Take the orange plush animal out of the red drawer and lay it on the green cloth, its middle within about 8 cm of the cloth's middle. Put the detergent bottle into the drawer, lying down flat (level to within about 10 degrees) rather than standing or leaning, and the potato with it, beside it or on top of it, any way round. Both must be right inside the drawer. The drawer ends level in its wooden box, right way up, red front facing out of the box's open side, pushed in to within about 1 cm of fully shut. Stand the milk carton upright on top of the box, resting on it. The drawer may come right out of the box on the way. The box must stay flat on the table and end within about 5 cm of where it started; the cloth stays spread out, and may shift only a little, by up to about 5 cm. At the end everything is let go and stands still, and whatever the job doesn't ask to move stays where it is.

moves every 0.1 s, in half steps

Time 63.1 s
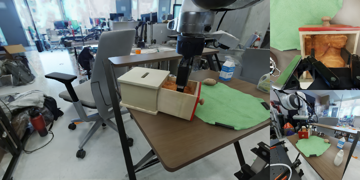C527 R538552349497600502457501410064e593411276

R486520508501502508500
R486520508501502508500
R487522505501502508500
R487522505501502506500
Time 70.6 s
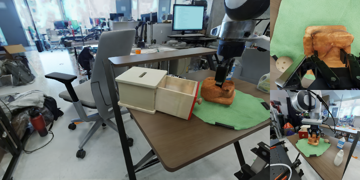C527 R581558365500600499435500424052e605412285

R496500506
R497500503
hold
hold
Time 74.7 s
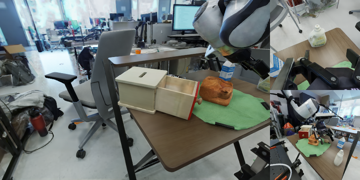C527 R623548375580560504501506400086e589426287

R533484521492484475500
R530484520492486477500
R525482518493488479500
R523484518494488481500
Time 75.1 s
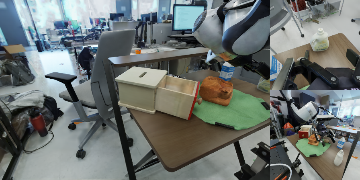C527 R626549376584554507506503400086e588429288

R523484518494488481500
R522484517494488481500
R517482514495492483500
R513480514496494486500
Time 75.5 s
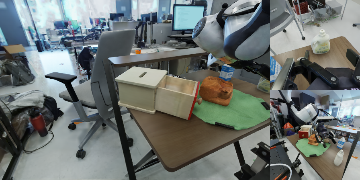C527 R628550377586551509509502400086e587430288

R508478514497494488500
R508476514498494490500
R507476512496496491500
R509478511496496491500
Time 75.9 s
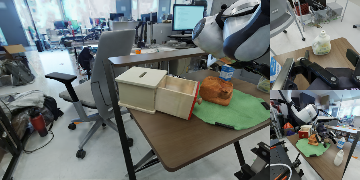C527 R629549378587549510510501401086e586431288

R507482510497496493500
R503490507
R502496504
hold
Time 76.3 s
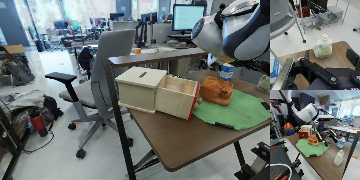C527 R629547379588547510512500401086e586431288

hold
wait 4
R520514502
R539528505501498502500
R540530507
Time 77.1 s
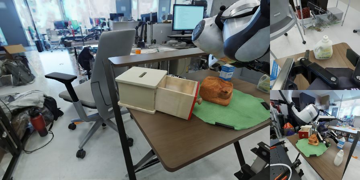C527 R631548379588545511512499401086e586432289

R544538507
R541538504
R536536504502498506500
R531532502502498506500
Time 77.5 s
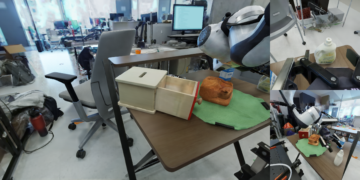C527 R638552381589545511513498401086e587435291

R526530500502500506500
R522526500505500507500
R519524498505500507500
R517522499505500507500
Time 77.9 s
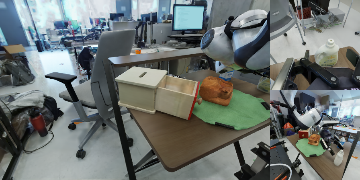C527 R641554381589545511514497401086e587436292

R517524499505502507500
R516524497505502507500
R513520499505502507500
R508516499505500507500
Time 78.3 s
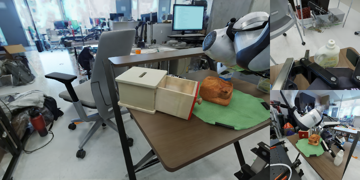C527 R643555381589545511514497401086e588437293

R504514498505500507500
R502512499507500506500
R501514497505502507500
R501514497505502507500
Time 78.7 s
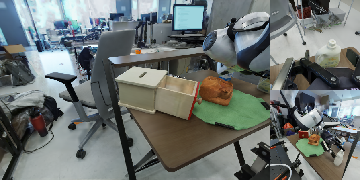C527 R643556382588545512514498401086e588437293

R503512497505502507500
R502508495
R501504493
R498502494
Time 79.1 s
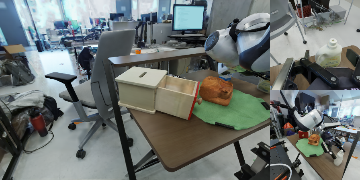C527 R644557381588547512513500401086e588437294

R496498495
R497496497
R497496497
R499494498
R499494498
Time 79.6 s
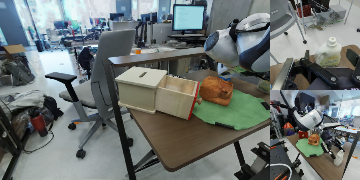C527 R643557381587547512513500401086e588437293

R499496498
R501498497
hold
hold
